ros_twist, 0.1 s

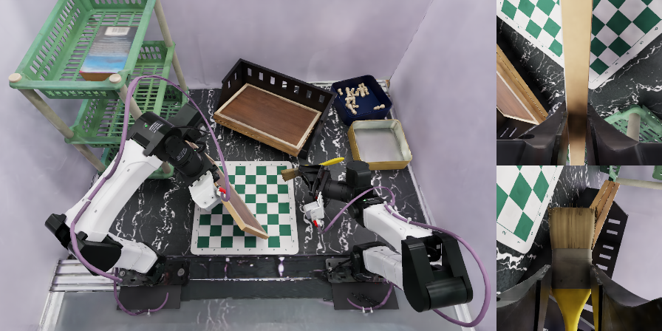R 268 -147 116, 38 86 -35, 18 30 94, 37. L 198 129 259, 0 -38 -92, -52 79 -33, 14. Camera -183 15 948, 50 1 -86, -1 -100 -2

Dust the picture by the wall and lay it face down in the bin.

right_twist: {linear: {x: 0.004, y: -0.021, z: -0.003}, angular: {x: 0.02, y: 0.04, z: -0.08}}
right_gripper: {position: 0.000}
left_twist: {linear: {x: 0.006, y: -0.001, z: -0.003}, angular: {x: -0.07, y: -0.06, z: 0.07}}
left_gripper: {position: 0.000}
